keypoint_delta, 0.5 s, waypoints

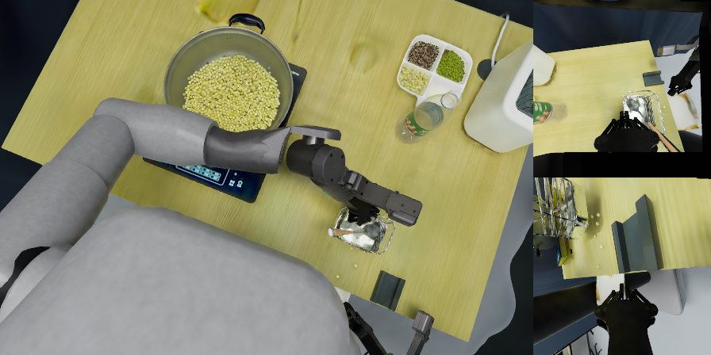R 189 910 -166, -39 64 66, 57 73 -37, 3. L 222 767 46, 58 77 -28, -44 0 -90, 2. Camera 887, 0 99 15, 100 0 0

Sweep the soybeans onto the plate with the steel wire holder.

R515499493502505498497498501 L540501534502500504498500496
